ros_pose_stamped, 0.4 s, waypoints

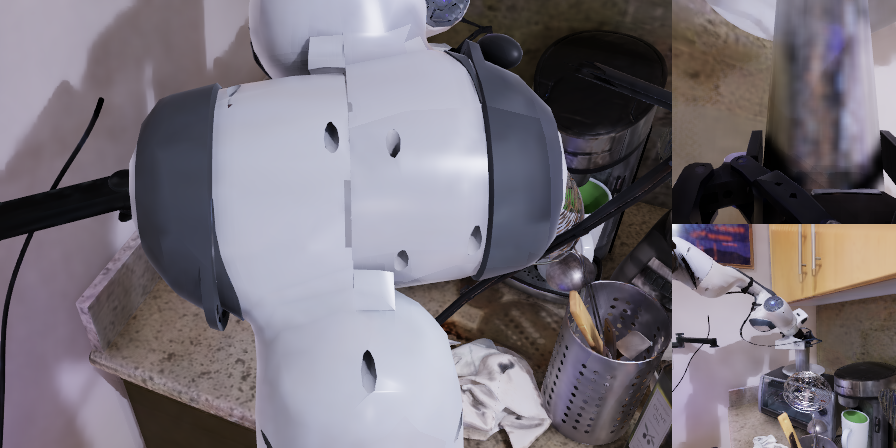R 640 299 372, 62 57 -54, -69 72 -3, 78. Camera -200 -76 915, 64 29 -71, 40 -91 -1
pose: {position: {x: 0.6405, y: 0.2991, z: 0.3721}, orientation: {x: -0.333, y: 0.813, z: 0.164, w: 0.449}}
gripper: {position: 0.0778}

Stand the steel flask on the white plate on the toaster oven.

pose: {position: {x: 0.6409, y: 0.2993, z: 0.3721}, orientation: {x: -0.333, y: 0.813, z: 0.165, w: 0.448}}
gripper: {position: 0.0420}
